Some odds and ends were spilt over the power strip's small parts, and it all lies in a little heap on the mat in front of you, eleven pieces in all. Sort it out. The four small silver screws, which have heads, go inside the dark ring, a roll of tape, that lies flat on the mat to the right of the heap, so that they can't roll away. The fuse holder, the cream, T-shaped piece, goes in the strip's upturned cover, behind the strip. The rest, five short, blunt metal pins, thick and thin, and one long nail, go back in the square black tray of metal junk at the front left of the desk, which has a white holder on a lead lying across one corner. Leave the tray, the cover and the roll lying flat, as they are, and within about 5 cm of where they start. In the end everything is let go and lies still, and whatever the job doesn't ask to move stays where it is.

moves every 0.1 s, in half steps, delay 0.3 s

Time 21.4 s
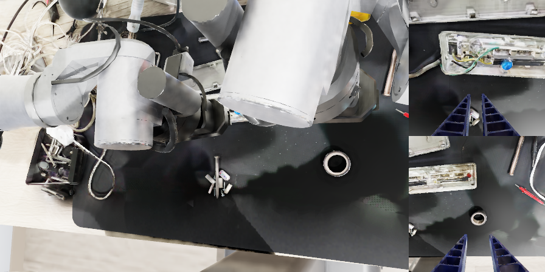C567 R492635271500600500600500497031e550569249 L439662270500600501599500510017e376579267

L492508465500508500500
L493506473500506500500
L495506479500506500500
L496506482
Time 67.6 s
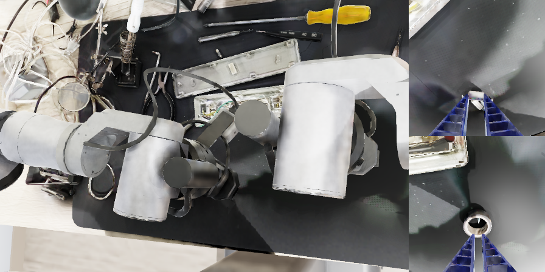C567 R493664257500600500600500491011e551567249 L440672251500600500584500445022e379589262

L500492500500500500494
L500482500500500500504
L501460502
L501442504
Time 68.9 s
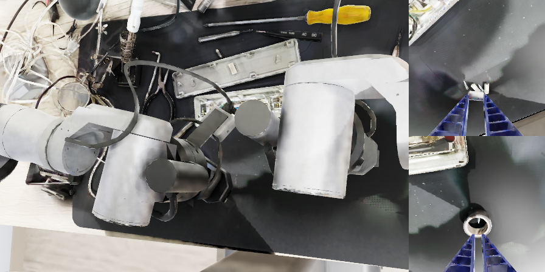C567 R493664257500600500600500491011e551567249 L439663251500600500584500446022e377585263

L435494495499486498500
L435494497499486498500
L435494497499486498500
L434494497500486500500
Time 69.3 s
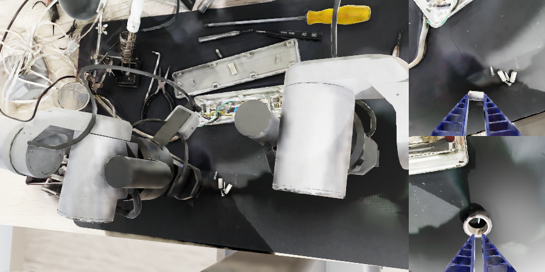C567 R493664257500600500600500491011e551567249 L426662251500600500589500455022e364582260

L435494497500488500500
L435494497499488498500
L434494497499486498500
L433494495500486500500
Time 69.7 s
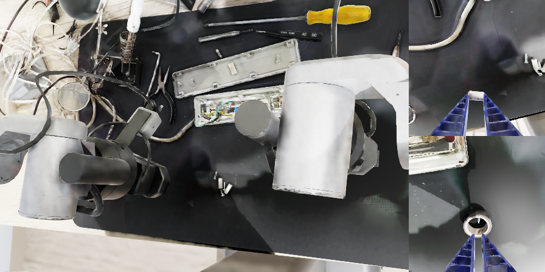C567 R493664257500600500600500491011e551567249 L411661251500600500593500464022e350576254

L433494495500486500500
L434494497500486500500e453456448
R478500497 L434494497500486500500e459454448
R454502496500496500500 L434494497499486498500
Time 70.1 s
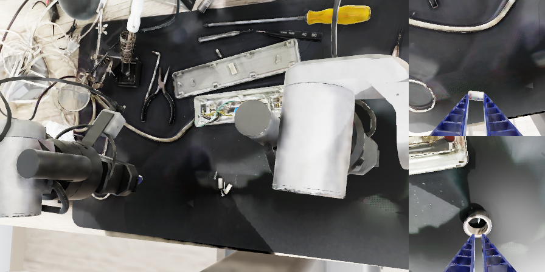C567 R493664257500600500600500491011e551568249 L397660251500600500596500474022e338566246

R440502497 L432496498499486498500
R442502496500496500500 L430498500500484500500
R439504495500496500506 L431498502498486501500
R440504497499496498506 L430498507500486500500
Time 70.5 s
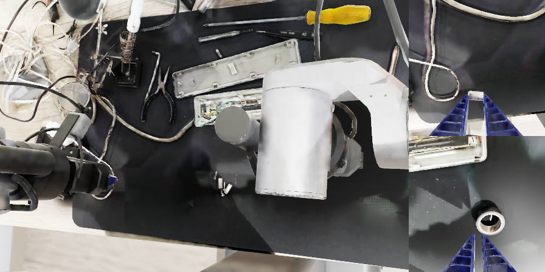C567 R486664256500600500600500492011e546570252 L383659250501600500599499483022e330555236

R439504495 L429502514501484502500
R440504497500496500500e444534510 L430504513501486502500
R440504497e445534506 L432506517500486500500
R437504496500498500500 L430508517500484500500
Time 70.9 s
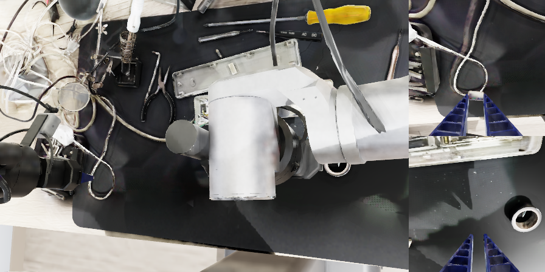C567 R473664255500600500600500495016e535576257 L369658251501600500600499494022e326544229

R437504496502496499500 L429512522501484502500
R438502498 L431514519501486502500
R442504496500496500500 L441528518501486502500
R442504496 L450538515501484502500
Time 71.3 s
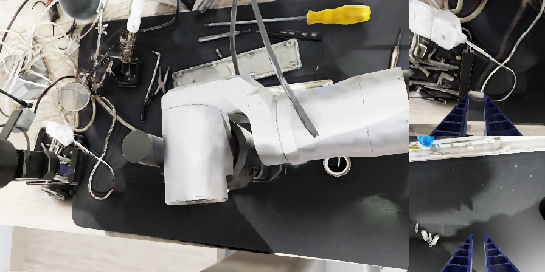C567 R459664254500600500600500498017e523582260 L355659255501600500600499504022e326539226

R440504497499498498500 L475538506500492500500
R440504497499496498500 L490534501
R466502501 L499520498
R473502501 L499506498500498500514
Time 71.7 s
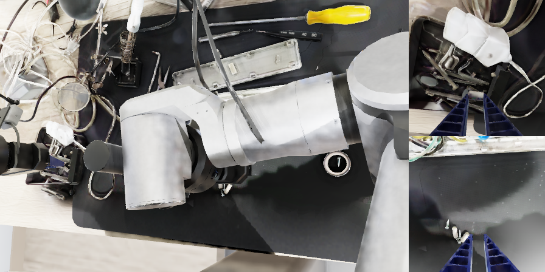C567 R446665253500600500600500500017e510584261 L344665258500600500599500513022e326541226

R466502501 L497502499500498500508
R474502498
R494502502 L500494500
L500484500
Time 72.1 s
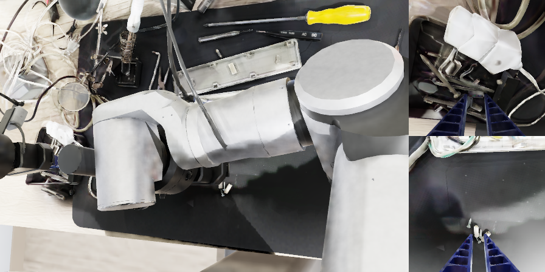C567 R438665252500600500600500502017e501585261 L344668258500600500599500514028e326544227

L500478500
Re498488507 L501478504
Re499488509 L503482503
L501484504
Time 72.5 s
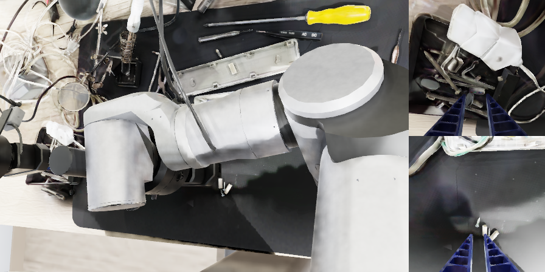C567 R435665252500600500600500502017e498585261 L343666258500600500599500515030e326542226

L501486502
L501488502
L503488501
L501486502
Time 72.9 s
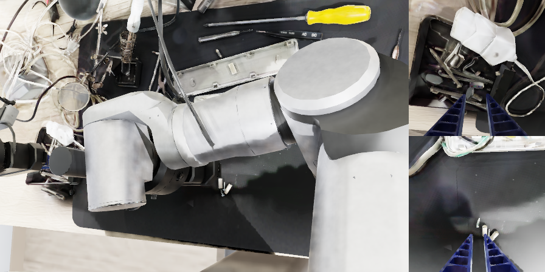C567 R435665252500600500600500502017e498584262 L343663258500600500599500515030e326539226

L501492504
L501498504
hold
hold
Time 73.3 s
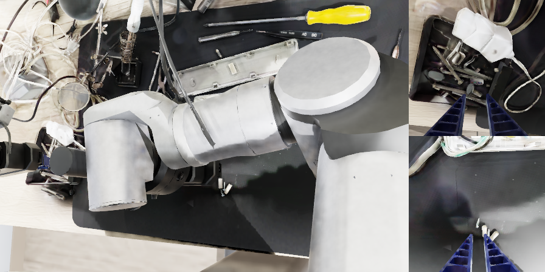C567 R435665252500600500600500502017e498584262 L343661258500600500599500515030e326537225

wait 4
R498514501
R496528501
R497530499
R499524498
R499518498
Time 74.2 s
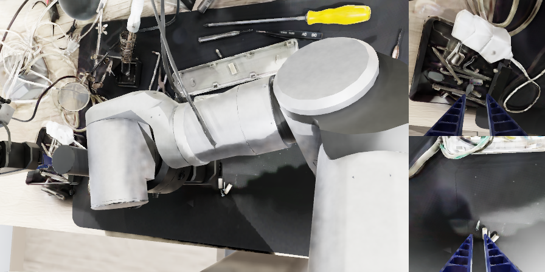C567 R435667253500600500600500502017e498584262 L344660258500600500599500514030e326537225

R499514496
R497510497
R497506497
R497504497500498500495
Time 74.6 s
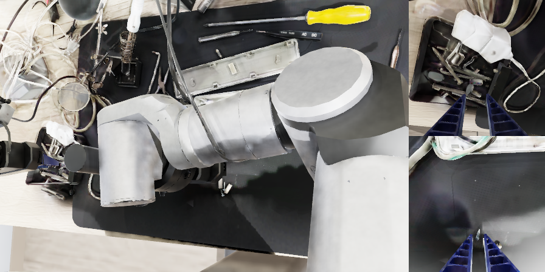C567 R435672253501600500600499501017e497586261 L344660258500600500599500514030e326537225

R499502496500498500495
R497500497501498502495
R497500497501498502495
R499500498500500500495
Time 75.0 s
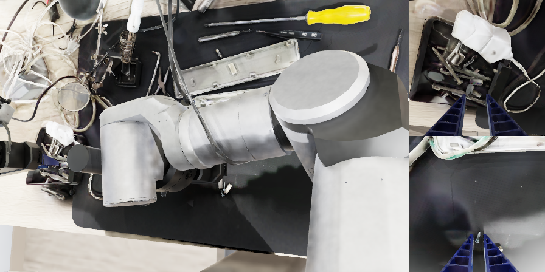C567 R435673253501600500600499502014e497586260 L344660258500600500599500514030e326537225

R500500500500500500495
hold
hold
hold
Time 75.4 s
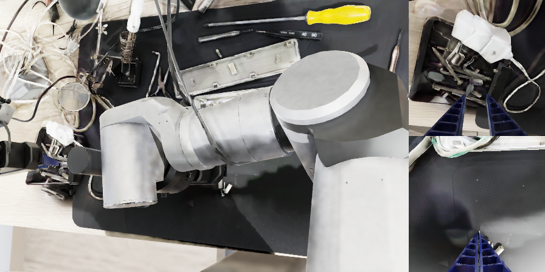C567 R435673253500600500600500502003e497586260 L344660258500600500599500514030e326537225

hold
R500490500
R500482500
R501460502
R501442502
R497462503
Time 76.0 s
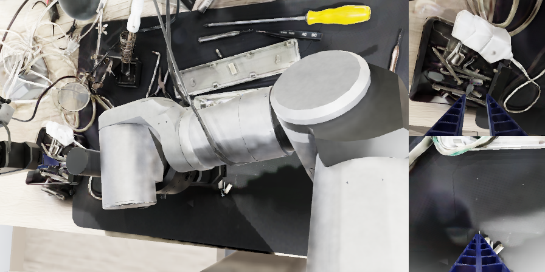C567 R435672252500600500600500503002e497586261 L344660258500600500599500514030e326537225

R497488503
hold
hold
R524498502 L523496492
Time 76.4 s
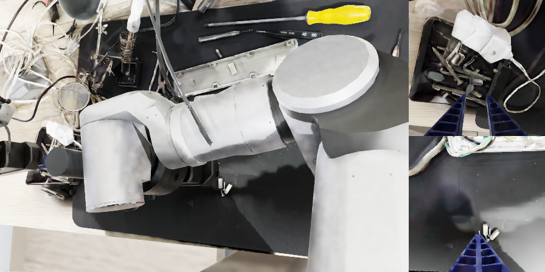C567 R435664252500600500600500503002e498583263 L344660258500600500599500514030e326537225

R546500505 L545494485
R560502503 L564494478499500498500
R561500500 L568494477
R562500502 L571494478499498498500
R562500502 L571494480
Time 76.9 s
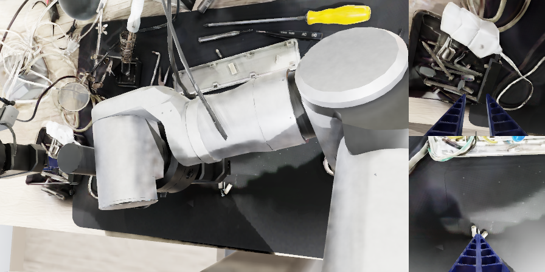C567 R441664254500600500600500502002e504582263 L349660256499600501599500515030e326538225

R562500502 L573496484
R561500500 L571498486499500498500
R562500502 L570500489499498498494
R562500502e562496477 L570500489499498498494
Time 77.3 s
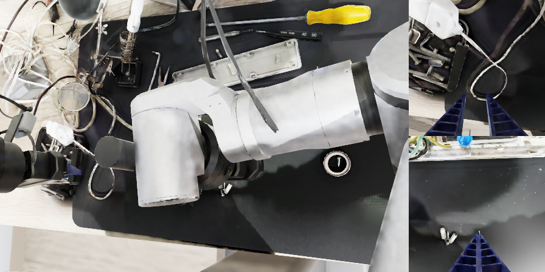C567 R455664255501600500600499502002e517581262 L363659252499600500598500517030e326542227

R562500502e561494473 L571502493499500498490
R561500500 L570504495499500498493
R560500503 L569506498
R560500503 L569506498e526572521
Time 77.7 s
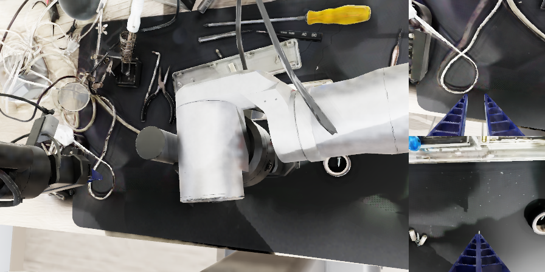C567 R468664256501600500600499503002e530578259 L377659250500600500598500519023e328551232

R561502505 L569506498500498500500e530574521
R561504505500498500500 L570508495
R554514503 L568508496
R546522499e533498468 L566508497499498498500
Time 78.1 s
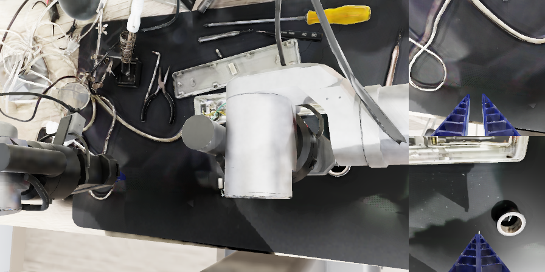C567 R481664256501600500600499503002e542574254 L391660250500600500598500520018e333564238

R529528499e519510475 L566508497
R510528499 L565508499
R500516500501500502511 L565508499500498500500
R499506496498500501511 L565508499e561548519
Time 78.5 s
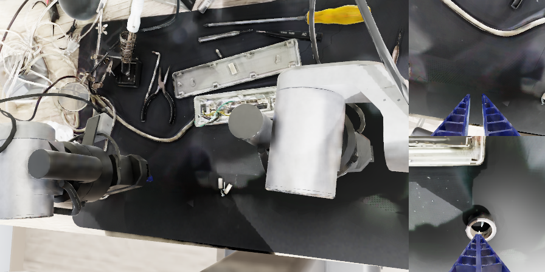C567 R492667257501600500600499504002e549572249 L405662249501600500597499522018e342577244

R499494498500500500507 L564510497500498500500
R500486500 L563508498
R499488503 L537506498
R499484503 L529506499
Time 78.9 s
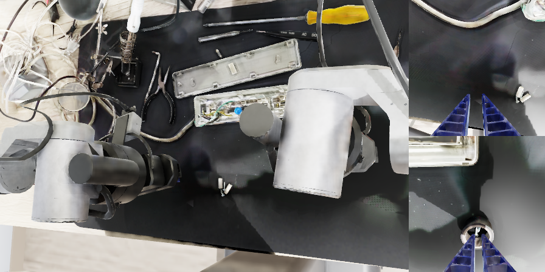C567 R493670257500600500600500503011e550573247 L419663249501600500597499524018e354587249

R500478500 L534506499499498503500e537502523
R499478503 L535504499e537498528
R499482503 L526504502
R499490503 L520504497
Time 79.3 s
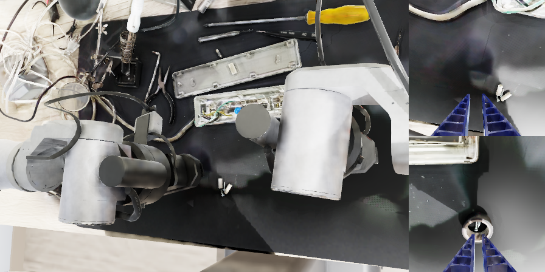C567 R493667257500600500600500503011e550571248 L428665249501600500597499525018e363591251

L518502496
L514502497
L512502498e513486519
L510504499e511484521
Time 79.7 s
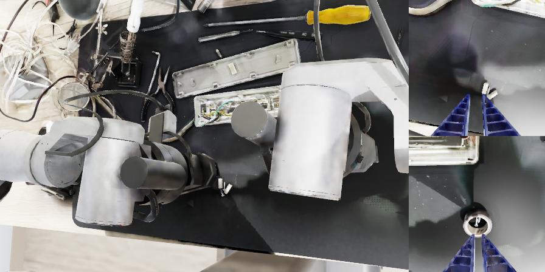C567 R492664257500600500600500503011e551570248 L434665249500600500597500525018e369591255

L511502501
L512502498
L508502497
hold
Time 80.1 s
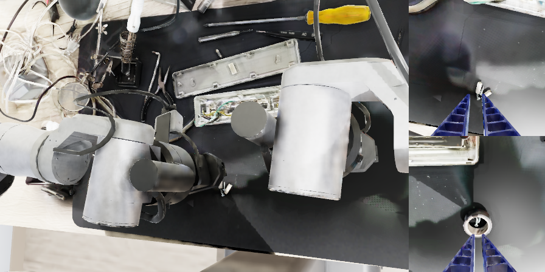C567 R492664257500600500600500503011e551570248 L437666249500600500597500525018e372590258

Le500492506
Le500492506
hold
hold
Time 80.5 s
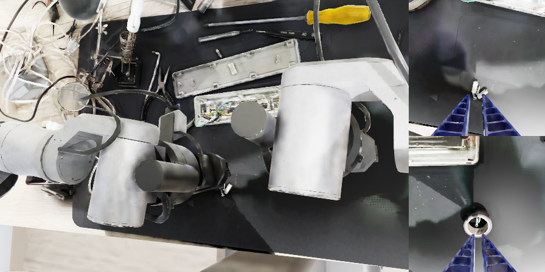C567 R492664257500600500600500503011e551570248 L438666249500600500597500525018e373590258

hold
L497512499500504500500
L496524499500512500500
L496526501500508500500
L498524501
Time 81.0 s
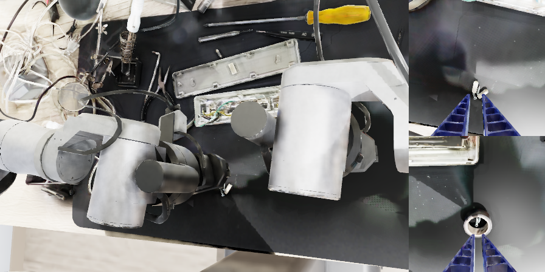C567 R492664257500600500600500503011e551570248 L438666249500600500597500524018e373590259

L499518498
L501514497
L501510497
L499508498
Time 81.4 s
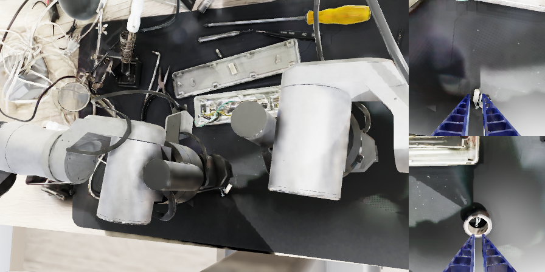C567 R492664257500600500600500503011e551570248 L437671249500600500598500520018e373590258

L501504497500500500494
L502500499500500500494
L502500499500500500491
L500500500500500500492
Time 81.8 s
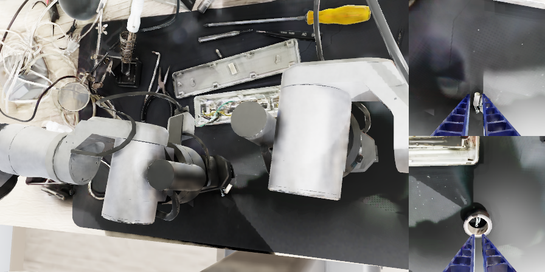C567 R492664257500600500600500503011e551570248 L437673249500600500598500520017e373591257

L500500500500500500494
L500500500500500500495
L499500498500500500495
L500500500500500500495
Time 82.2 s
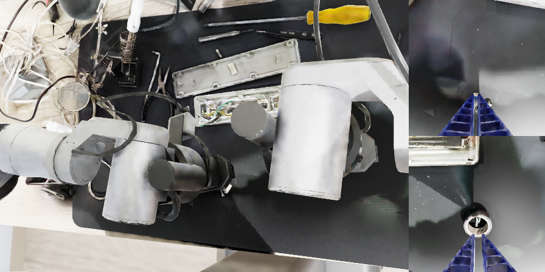C567 R492664257500600500600500503011e551570248 L438673249500600500598500520007e373591257

L500490500500500500504
L500482500
L501460502
L499442503
L502462506
L503488503
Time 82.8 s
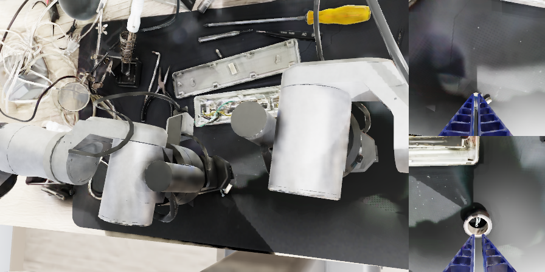C567 R492664257500600500600500503011e551570248 L437670249500600500598500521007e373590258

hold
hold
L475496502
L450494502
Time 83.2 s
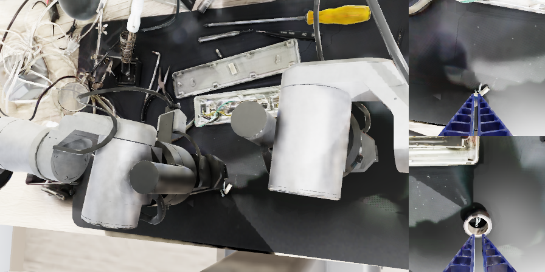C567 R492664257500600500600500503011e551570248 L437664249500600500598500521007e372588260

L437494500
L438494498
L436494498
L434492499
L434492499
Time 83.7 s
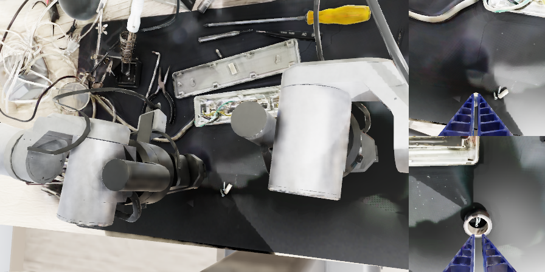C567 R492664257500600500600500503011e551570248 L427663249500600500598500520007e363584258

L434494499
L434494497
L434492497
L436492498
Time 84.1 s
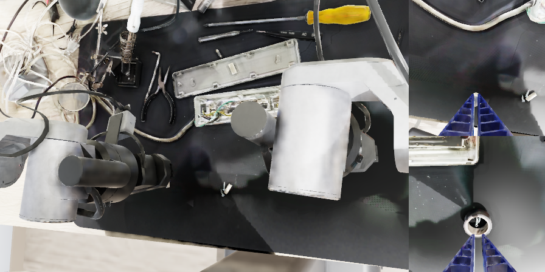C567 R492664257500600500600500503011e551570248 L413662250500600500598500520007e349577253

L434494499e450458453
L432494500500502500500e454456450
L434494497
L434494499
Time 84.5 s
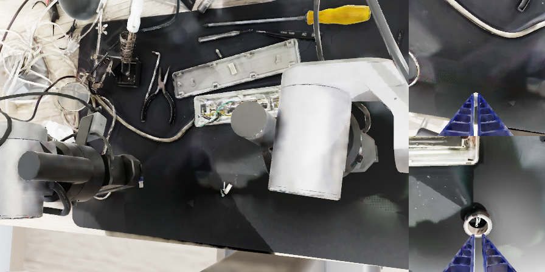C567 R492664257500600500600500503011e551570248 L399660250500600500598500520007e338567245

L432494500
L431494502
L431496502
L432498504
